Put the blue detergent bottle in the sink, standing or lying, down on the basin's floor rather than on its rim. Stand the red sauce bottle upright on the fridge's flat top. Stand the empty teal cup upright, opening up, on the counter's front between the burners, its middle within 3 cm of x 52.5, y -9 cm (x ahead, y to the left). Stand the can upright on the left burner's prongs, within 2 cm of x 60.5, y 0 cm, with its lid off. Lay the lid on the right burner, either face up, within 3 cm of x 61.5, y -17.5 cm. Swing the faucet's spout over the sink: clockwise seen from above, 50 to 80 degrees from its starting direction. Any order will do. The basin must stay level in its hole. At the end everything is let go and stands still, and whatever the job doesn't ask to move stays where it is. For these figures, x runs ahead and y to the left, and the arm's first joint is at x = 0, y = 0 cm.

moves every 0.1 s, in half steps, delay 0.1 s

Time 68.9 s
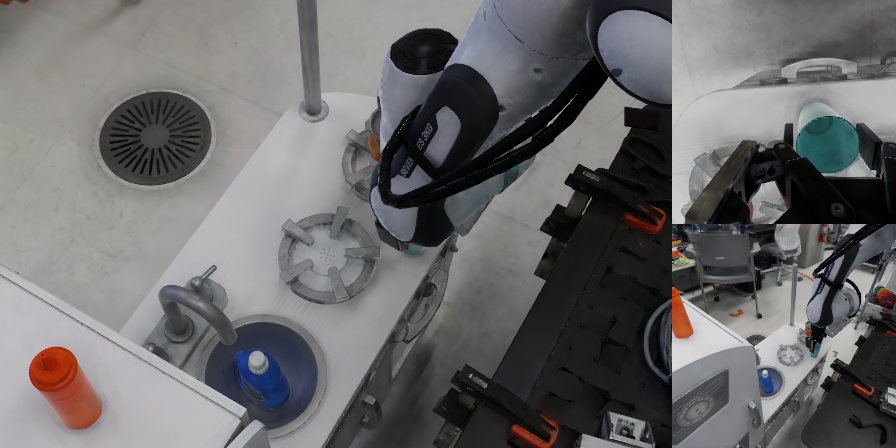C562 R531764393505600496444499417065e566600354

R499476504502500501523
R500456506502500501514
R500418515502500501505
R501386521
R503390544
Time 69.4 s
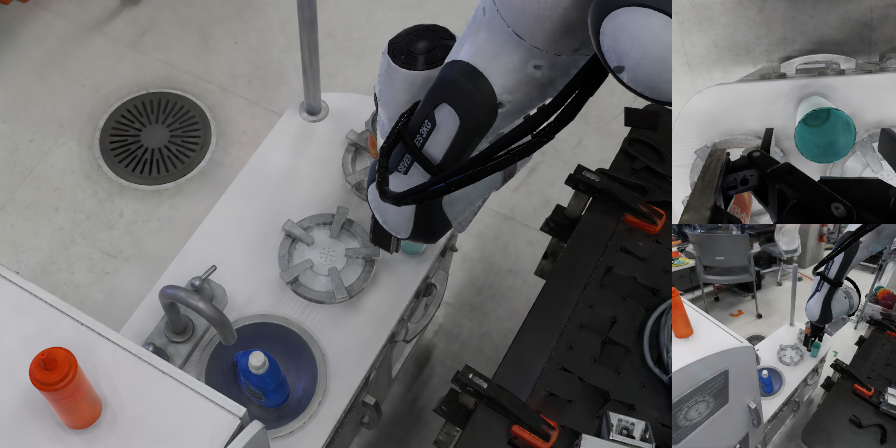C562 R529759395504600497444500417088e567598353

R502408565502500501500
R504436573
R503464583
R499484591501498502500
R494492595
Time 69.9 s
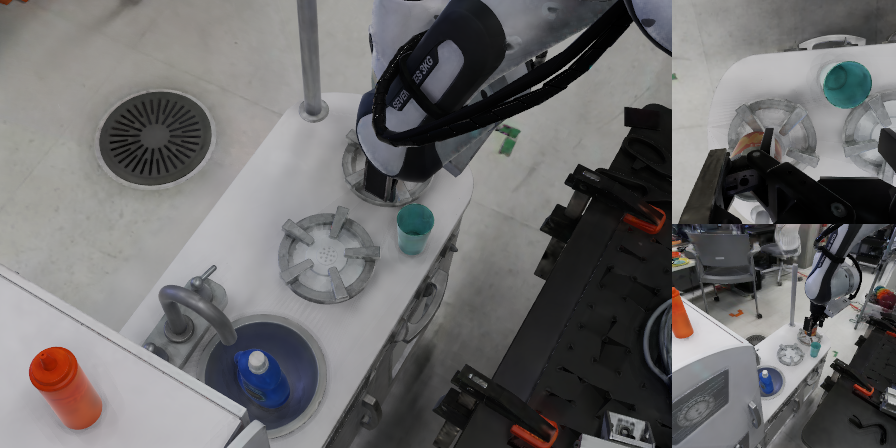C562 R528747407503600498443500418088e569591354

R495500573
R493506568501498502500
R493508560
R493508560
R494506556501498502500
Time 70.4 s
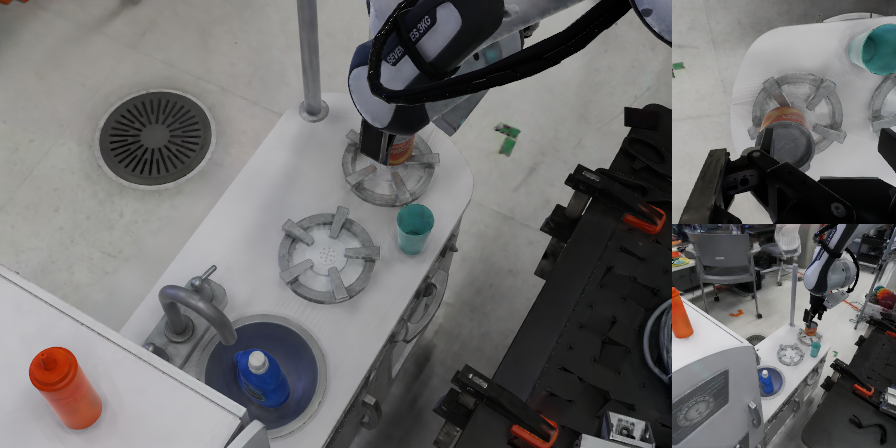C562 R526746418502600499443500418088e571594358

R497506553
R499506543
R501504537
R500504533
R500502533
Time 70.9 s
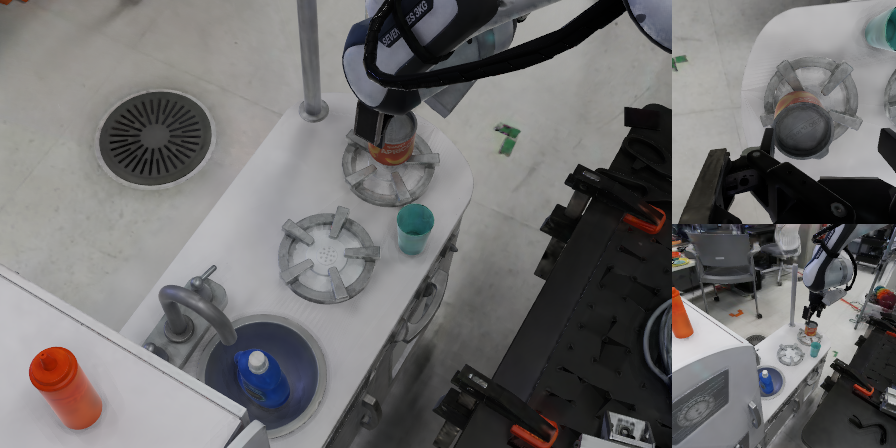C562 R525747424501600499443500418088e572598360

R502502533502496501500
R504502532
R506502526
R507502522
R506502518
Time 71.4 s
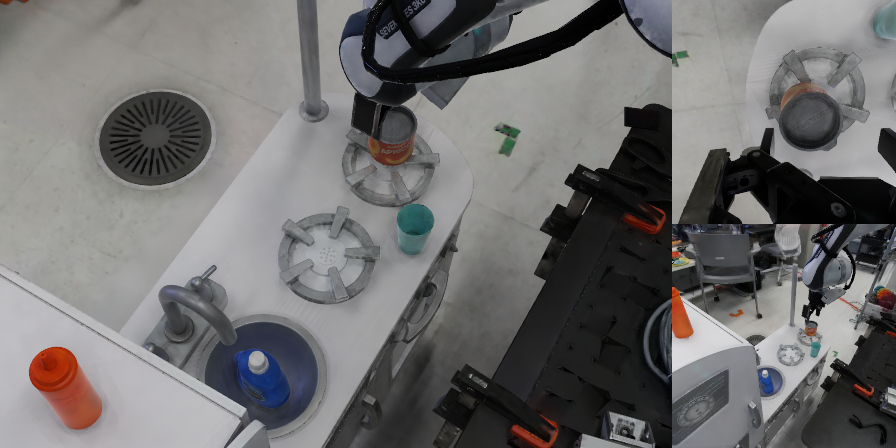C562 R524747427500600499443500418088e573600360

R506502516
R507502514
R509500515
R507500512
R504500507
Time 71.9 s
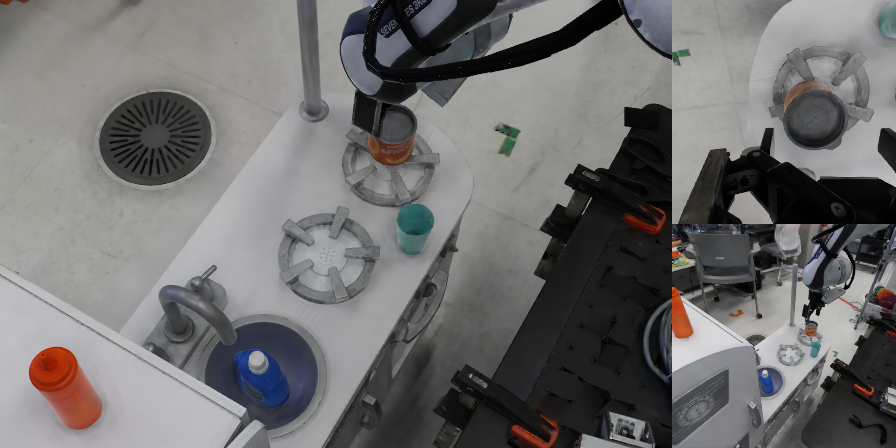C562 R525747429501600500444500417088e573600361

hold
R497500497
R495500495
R497500497
hold
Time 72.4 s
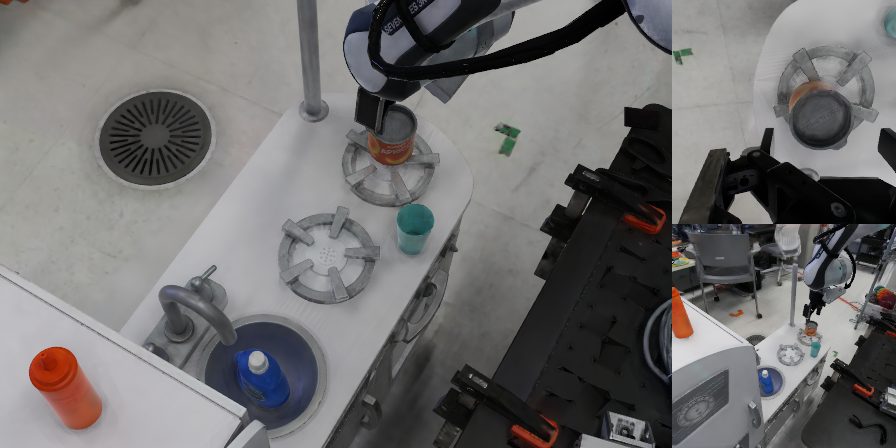C562 R525747429501600500444500417088e574601361

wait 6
R499520498
R499540498
R498554499
R498560501
R497556505
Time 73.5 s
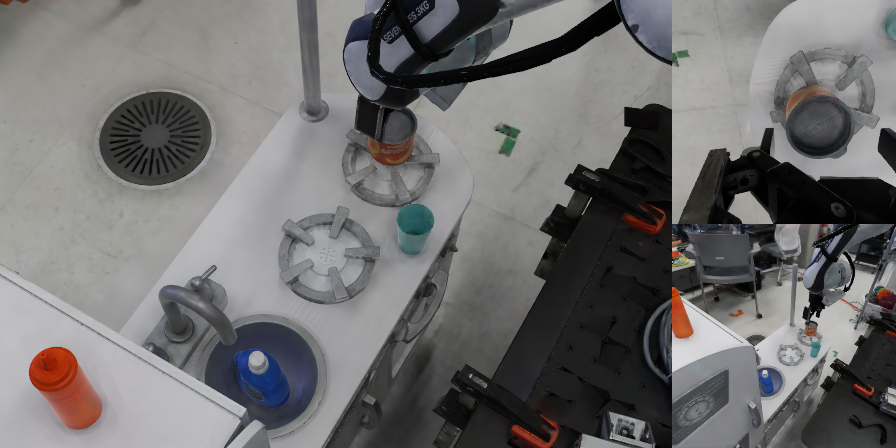C562 R525752428501600499444500417088e573604362

R494546507
R494534509
R492526508
R492522508
R494522509
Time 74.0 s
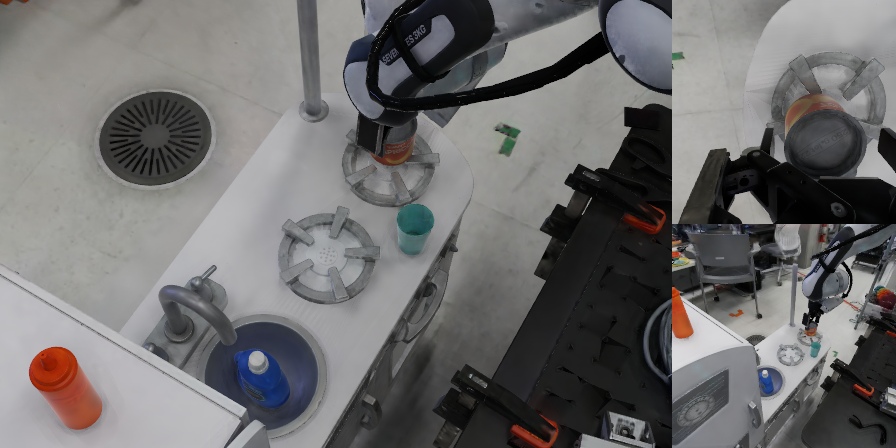C562 R525759428501600498444500417088e573611362

R494522507
R494524507
R495518505
R495512505
R495506505
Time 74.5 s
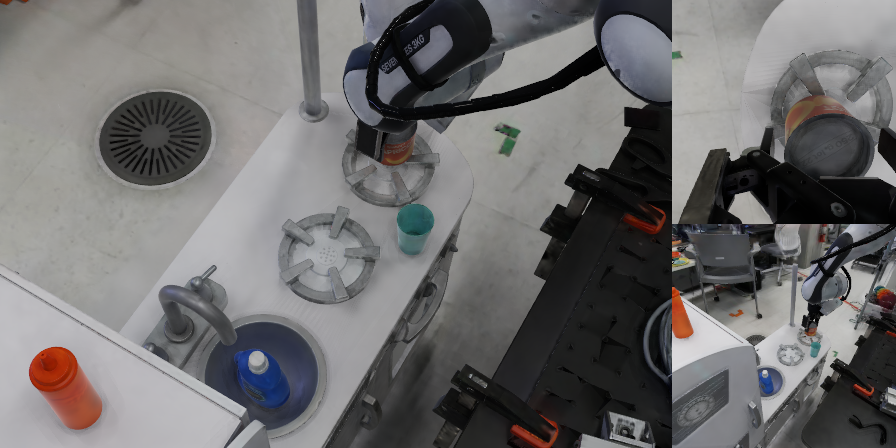C562 R525762428501600499445500417088e573614362

R495502505
R497502505
R497502503
R497502503
R498502501
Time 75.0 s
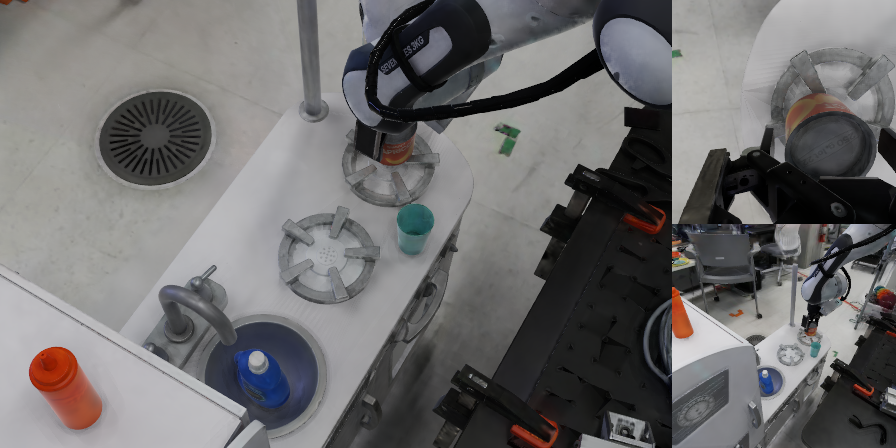C562 R525762428501600499445500417088e573615362

hold
hold
hold
hold
hold
